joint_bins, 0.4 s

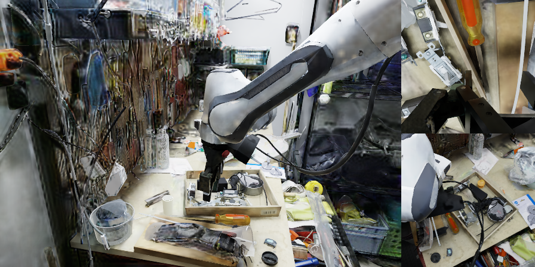R joints -9 10 8 -119 -1 136 -18, 596 -12 111, 8 1 -100, -28 96 -1, 56. Camera 217 524 527, 58 -74 -34, -79 -62 1

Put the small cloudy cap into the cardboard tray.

134 181 131 204 121 108 111 161
